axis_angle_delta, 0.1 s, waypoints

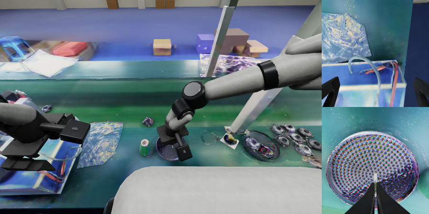R 312 23 59, 0 0 -100, -35 94 0, 2. L 206 327 216, -1 -1 -100, -100 1 1, 89. Base. Camera 64 60 528, 69 1 -72, 1 -100 -1

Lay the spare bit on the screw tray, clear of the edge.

right position: 0.5 -0.2 -0.8; gripper: 0.0
left position: 0.0 0.0 0.0; rotation: -0.11 -0.84 -0.53 0.2
base: 0.0 0.0 0.0
